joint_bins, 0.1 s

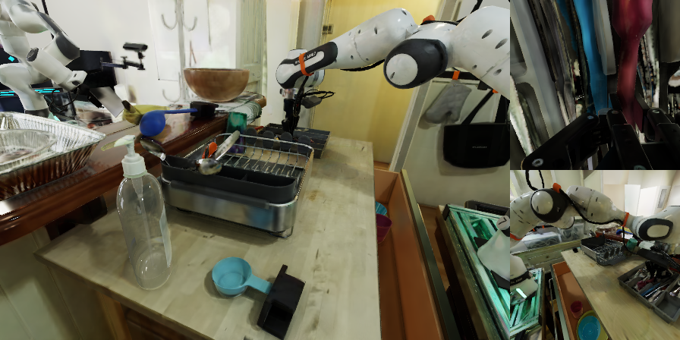R joints -19 59 -21 -56 20 112 -31, 670 -400 37, -1 1 -100, 13 99 0, 19. Camera 383 616 387, 36 -82 -45, -91 -42 3

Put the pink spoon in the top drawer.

129 124 127 126 127 125 128 1
